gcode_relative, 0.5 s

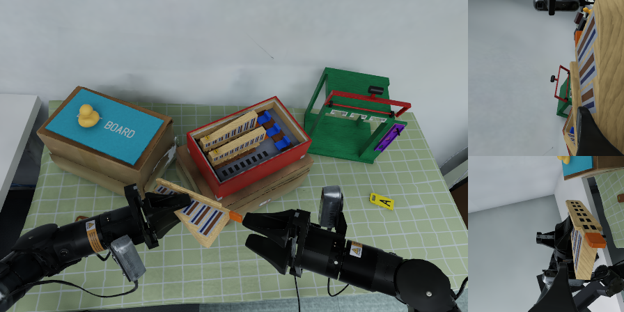R 154 -70 375, 35 90 -27, -29 -17 -94, 50. L 207 42 334, 36 -93 4, -31 -15 -94, 18. Camera 5 2 849, 51 -7 -86, 1 -100 9

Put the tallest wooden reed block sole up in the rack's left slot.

T1 G91 G1 X12.6 Y29.4 Z-12.4 A2.8 B1.5 C5.9 S50.5
T2 G91 G1 X0.0 Y0.0 Z0.0 A0.0 B0.0 C0.0 S3.2
